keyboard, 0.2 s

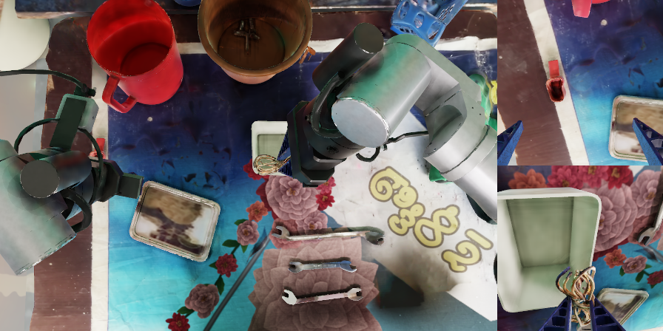R 82 751 80, -23 96 -18, 8 -16 -98, 18. L -208 737 71, 4 96 26, 98 1 -19, 103. Camera 848, 3 99 10, 100 -4 0

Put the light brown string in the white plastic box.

R> d12 r3 w13 e2 x18
